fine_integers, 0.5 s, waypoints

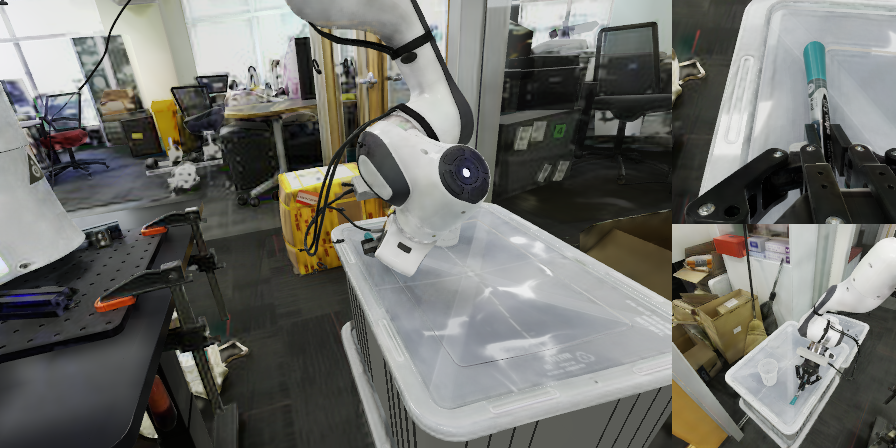R 552 77 25, -3 73 -68, 100 3 -1, 15. Camera 328 -520 386, 19 89 -42, 96 -25 -9
55215,7659,2515,-17041,-17551,-7354,1522

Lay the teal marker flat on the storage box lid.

55448,7782,2504,-17016,-17454,-7553,0
